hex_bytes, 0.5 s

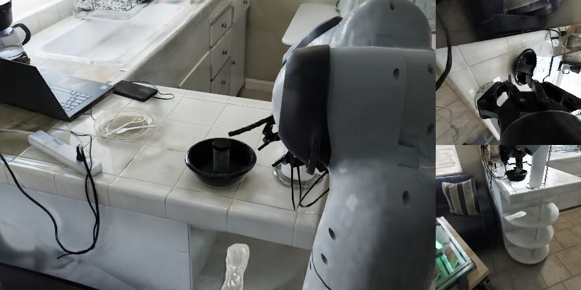R 120 607 887, -56 76 33, -65 -65 40, 45. Camera 1037, 0 55 84, 100 0 0

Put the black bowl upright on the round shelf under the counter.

8037FC8048087FE7FE7AF
